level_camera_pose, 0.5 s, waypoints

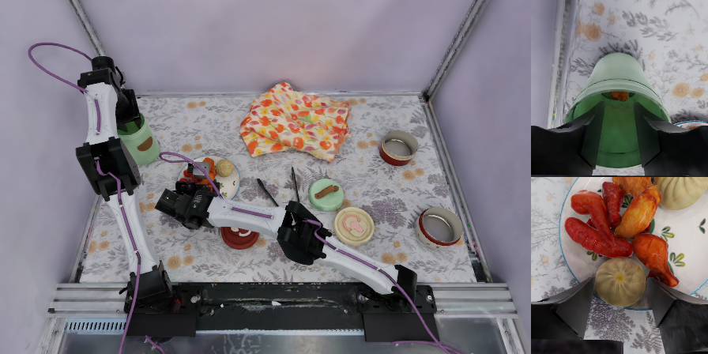R -217 904 466, -9 61 78, 99 12 2, 70. L -441 808 686, -12 92 38, 95 0 31, 38. Camera 937, -1 86 52, 100 2 0
R446726367491561578599512502070 L390702421488592538595500531038

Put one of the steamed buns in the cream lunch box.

R445726366489563577599513503070 L390688420484589544595501531038
